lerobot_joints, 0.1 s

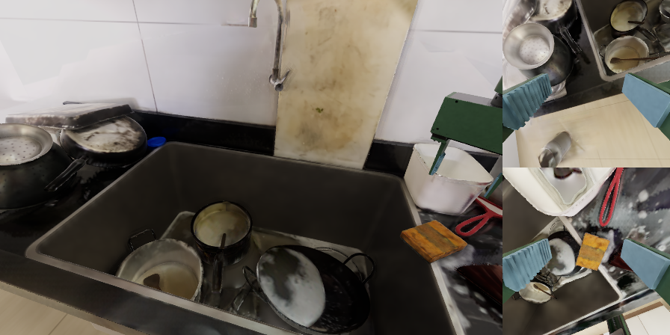R joints 57 63 -56 -83 138 81 79, 519 -421 482, 3 -5 -100, -79 -61 1, 86. L joints -22 34 -47 -125 -108 124 -33, 419 466 553, 55 0 -83, -52 -78 -34, 86. Torso joints 539. Base. Camera 136 -2 760, 83 -1 -56, 0 -100 1
{"right_j1.pos": 56.8, "right_j2.pos": 63.0, "right_j3.pos": -56.3, "right_j4.pos": -82.8, "right_j5.pos": 137.9, "right_j6.pos": 81.2, "right_j7.pos": 78.6, "right_grip.pos": 100, "left_j1.pos": -22.5, "left_j2.pos": 33.6, "left_j3.pos": -46.9, "left_j4.pos": -124.7, "left_j5.pos": -108.3, "left_j6.pos": 123.8, "left_j7.pos": -32.8, "left_grip.pos": 100, "t1.pos": 538.9, "forward.pos": 0.0, "left.pos": 0.0, "turn_left.pos": 0.0}

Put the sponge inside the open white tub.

{"right_j1.pos": 58.5, "right_j2.pos": 66.6, "right_j3.pos": -63.2, "right_j4.pos": -90.7, "right_j5.pos": 144.1, "right_j6.pos": 71.1, "right_j7.pos": 87.3, "right_grip.pos": 99, "left_j1.pos": -22.5, "left_j2.pos": 33.6, "left_j3.pos": -46.9, "left_j4.pos": -124.7, "left_j5.pos": -108.3, "left_j6.pos": 123.8, "left_j7.pos": -32.8, "left_grip.pos": 100, "t1.pos": 538.9, "forward.pos": 0.0, "left.pos": 0.0, "turn_left.pos": 0.0}
